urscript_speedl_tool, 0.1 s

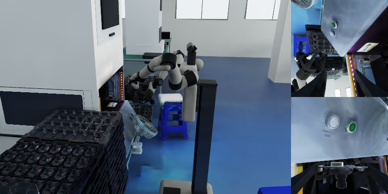R -49 768 1979, -67 57 -47, 54 -6 -84, 68. L -89 634 1747, -18 79 58, -98 -11 -15, 39. Camera 782, 0 34 94, 100 0 0

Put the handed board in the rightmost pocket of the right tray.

speedl(in_tool([0.130, -0.113, -0.062, 0.32, 0.12, 0.31]), a=5) # right
rq_move(108) # right
speedl(in_tool([0.025, -0.002, -0.039, -0.10, -0.03, -0.18]), a=5) # left
rq_move(141) # left
